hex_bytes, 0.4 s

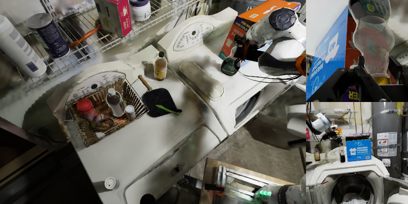R 455 577 673, 18 79 58, -95 0 30, 40. Camera 782, 0 86 51, 100 0 0

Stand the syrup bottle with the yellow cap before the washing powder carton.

8355FE66676180273BFF0
